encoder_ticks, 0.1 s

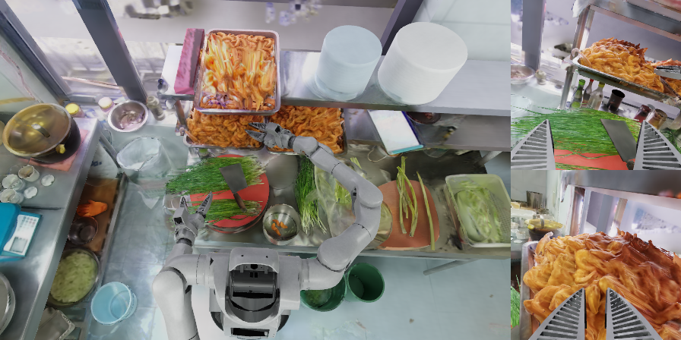R joints 1 -47 -90 -83 60 0 20, 706 40 403, 51 79 -35, 86 -46 21, 27. L joints 141 -16 -10 -167 -17 32 -12, 355 251 371, 93 -3 -38, 9 -95 30, 119. Camera -145 6 1602, 46 0 -89, 4 -100 2
2060,1519,1027,1104,2725,2050,2272,27,3650,1862,1929,147,1855,2411,1912,119

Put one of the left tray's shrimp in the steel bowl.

2057,1537,1026,1135,2721,2063,2291,29,3650,1862,1929,147,1855,2411,1912,119
